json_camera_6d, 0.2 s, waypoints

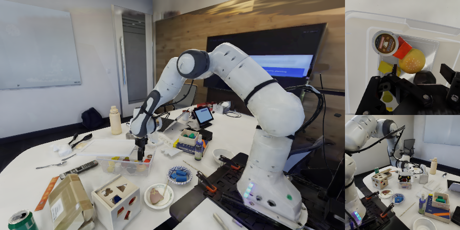R -192 287 940, -3 96 27, 7 27 -96, 88. Camera 658, 3 -94 -34
{"arm": {"position": [-0.192, 0.287, 0.940], "rotation": [0.997, 0.009, 0.072, 0.067, 0.274, -0.959], "gripper": 0.088}}

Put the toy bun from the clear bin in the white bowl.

{"arm": {"position": [-0.195, 0.288, 0.942], "rotation": [0.997, 0.012, 0.077, 0.070, 0.271, -0.960], "gripper": 0.087}}
